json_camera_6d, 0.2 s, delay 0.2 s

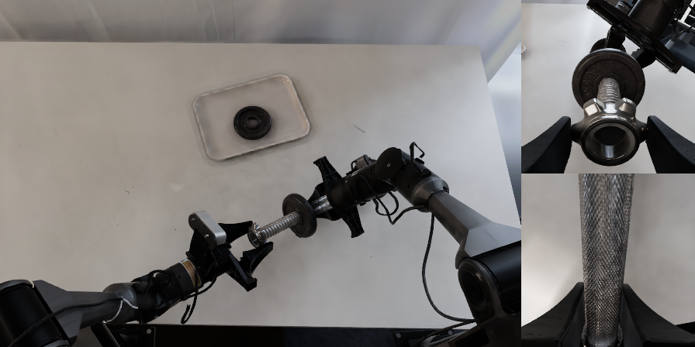R 115 69 876, -52 35 78, 44 89 -11, 25. L -8 121 801, 79 -34 51, 61 54 -58, 56. Camera 930, -1 -41 -91
{"right": {"position": [0.115, 0.069, 0.876], "rotation": [0.731, -0.285, 0.620, 0.438, 0.893, -0.106], "gripper": 0.025}, "left": {"position": [-0.008, 0.121, 0.801], "rotation": [0.072, -0.768, -0.636, 0.608, 0.540, -0.582], "gripper": 0.056}}

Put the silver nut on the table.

{"right": {"position": [0.115, 0.069, 0.876], "rotation": [0.731, -0.284, 0.620, 0.437, 0.893, -0.106], "gripper": 0.000}, "left": {"position": [-0.010, 0.122, 0.802], "rotation": [-0.545, -0.755, 0.364, 0.247, -0.560, -0.791], "gripper": 0.051}}
